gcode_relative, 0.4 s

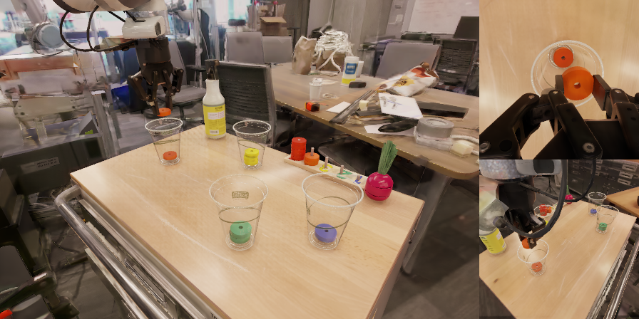R 568 267 147, 1 1 -100, 100 -2 1, 36. Camera 216 -332 355, 64 61 -47, 68 -73 -2

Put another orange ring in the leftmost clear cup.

G91 G1 X-0.3 Y-0.1 Z-0.6 A0.0 B0.0 C0.0 S25.5
